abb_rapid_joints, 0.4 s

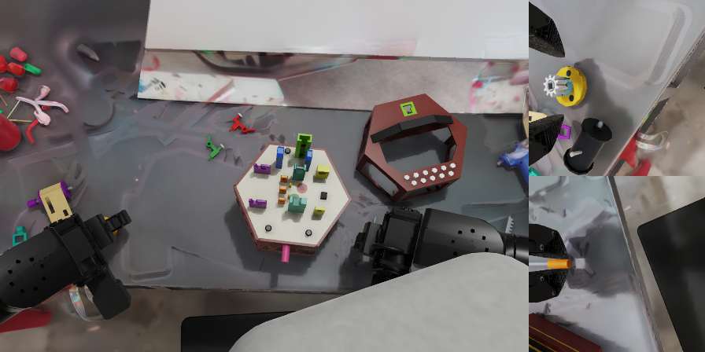R joints -44 -51 91 -115 53 6 70, 284 -162 13, 11 -4 -99, 34 94 0, 11. L joints -22 73 -65 -110 -64 -1 -52, 345 376 24, 31 16 -94, -46 89 0, 72. Camera 151 56 914, 31 -2 -95, -5 -100 0
T_ROB_R: MoveAbsJ [-44.0,-51.1,90.9,-114.7,53.4,5.6,70.1], vmax, fine, tool0;
T_ROB_R: g_MoveTo 11.4;
T_ROB_L: MoveAbsJ [-21.8,73.3,-64.8,-110.1,-64.0,-0.9,-51.9], vmax, fine, tool0;
T_ROB_L: g_MoveTo 71.9;

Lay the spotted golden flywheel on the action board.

T_ROB_R: g_MoveTo 0.0;
T_ROB_L: MoveAbsJ [-21.9,71.6,-65.0,-107.4,-64.6,-1.8,-51.0], vmax, fine, tool0;
T_ROB_L: g_MoveTo 71.8;
